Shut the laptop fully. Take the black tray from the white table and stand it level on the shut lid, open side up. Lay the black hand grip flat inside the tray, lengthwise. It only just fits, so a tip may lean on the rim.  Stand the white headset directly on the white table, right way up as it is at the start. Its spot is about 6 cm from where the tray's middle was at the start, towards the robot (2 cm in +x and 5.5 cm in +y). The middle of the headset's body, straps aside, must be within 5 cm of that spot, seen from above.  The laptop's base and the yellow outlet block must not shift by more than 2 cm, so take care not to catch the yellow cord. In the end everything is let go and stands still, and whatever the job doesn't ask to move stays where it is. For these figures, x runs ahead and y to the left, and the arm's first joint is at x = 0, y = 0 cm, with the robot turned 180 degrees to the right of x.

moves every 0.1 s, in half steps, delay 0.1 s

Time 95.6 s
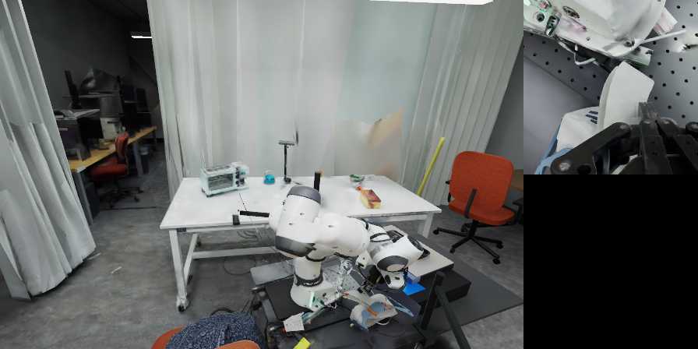C519 R607709459465590526562501578001e527593413

R504458500
R502440502e462522498
R504410502e454530493
R510386505506502503500
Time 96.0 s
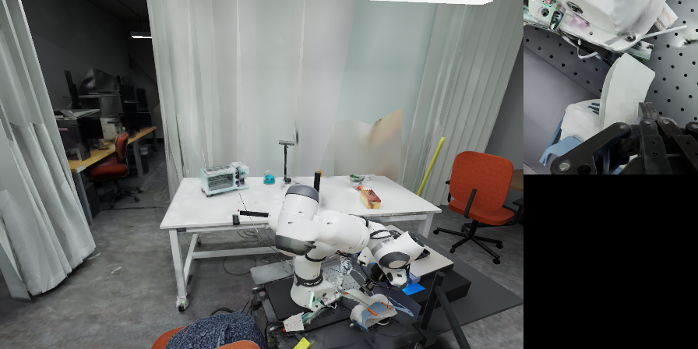C519 R608705457466591522560503580001e526593414

R521362506508504501500
R530348505508504501500
R519384506506504503500
R505424509506504503500e491524485
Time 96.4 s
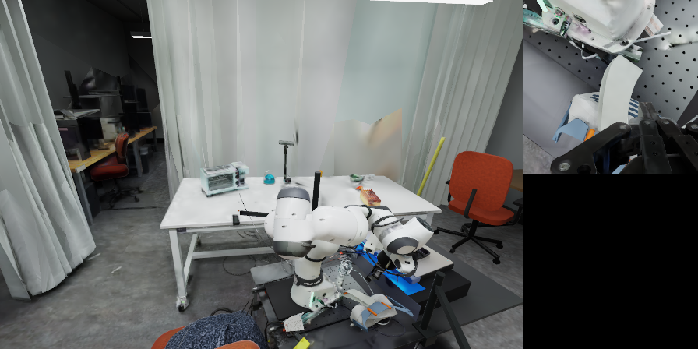C519 R613689457467592523561502579001e523595414

R493460511506502505500e494524483
R488476517508502505500
R488480519508502505500
R490482517506502505500
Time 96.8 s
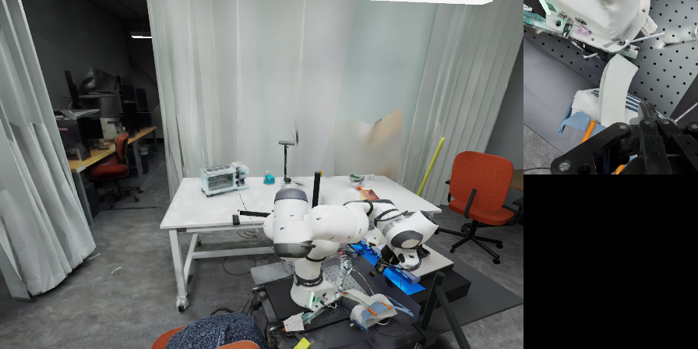C519 R614684456467592523561502579001e522596413

R492484515506500505500
R497486510
R500492504
R500496500
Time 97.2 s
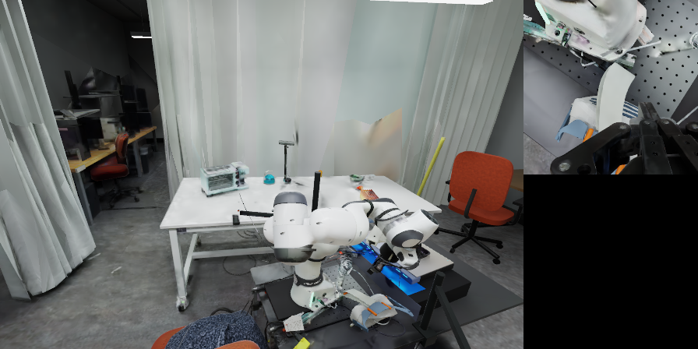C519 R613682458466590526561501579001e522598411

hold
hold
hold
R502520476508506499523
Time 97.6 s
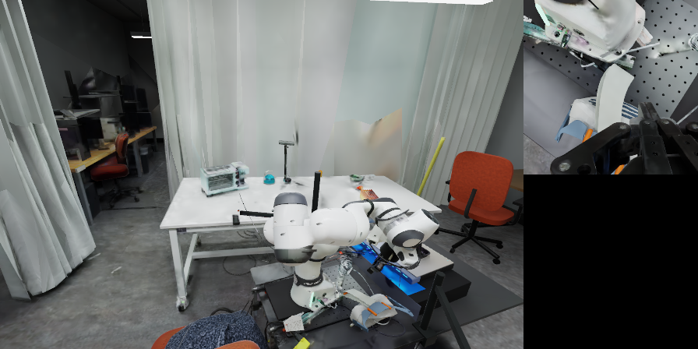C519 R613682458465590526562501579001e522598411

R507540454518510500523
R508550441524514500520
R512562427528514497533
R516566423527514493524e482550476
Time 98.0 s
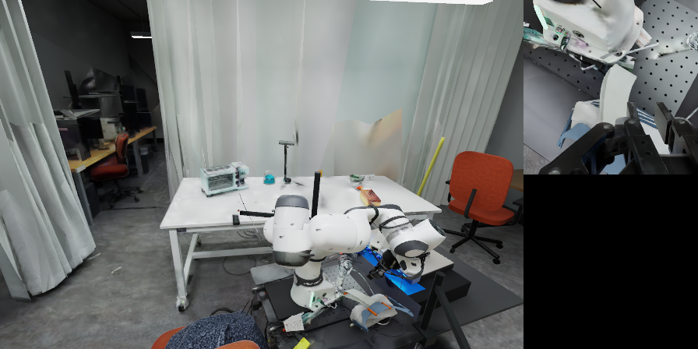C519 R613686452464586537567496574025e521601409

R520564428525512491523e485552474
R517550448517508490515
R518544458515506489530
R520540464511504489523
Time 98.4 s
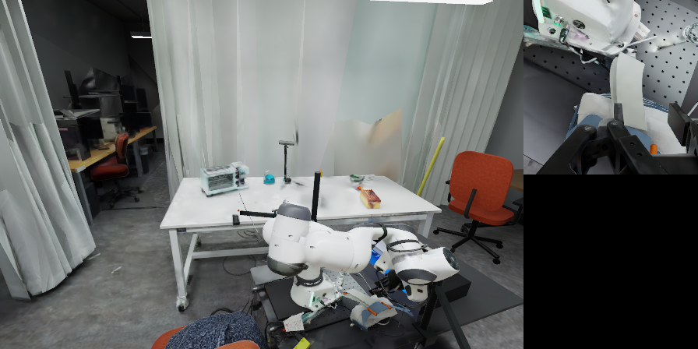C519 R613692444467580550572488568050e520606407

R520540464509502489521
R520540466509502491511
R519536468507502491500
R519534472505500490500
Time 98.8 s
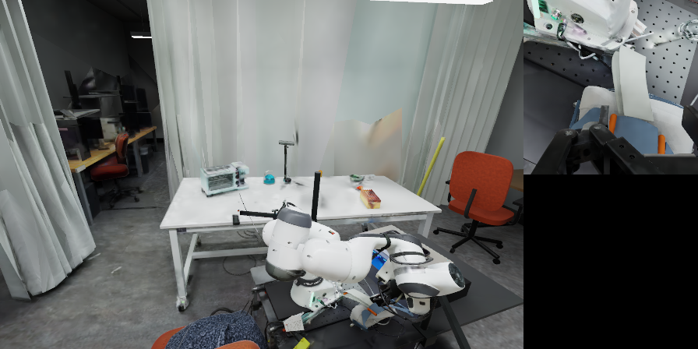C519 R614695441469577555574484565071e520608405

R517532474503500490500
R517532476503500490500
R515532475503500490500
R514530477503500490500
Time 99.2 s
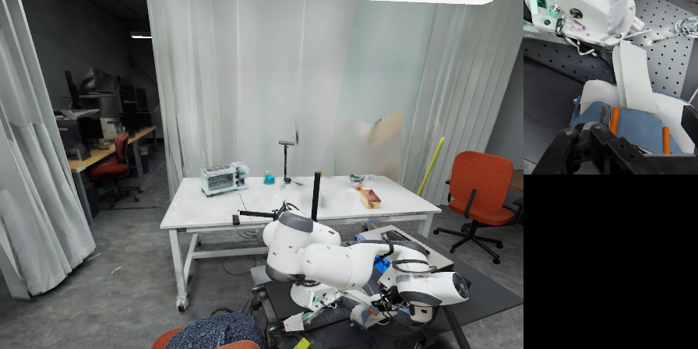C519 R614697438470575558576482563070e520610404

R514526481501498490500
R514522485499496490500
R511520489497496492500
R511520489497496492500
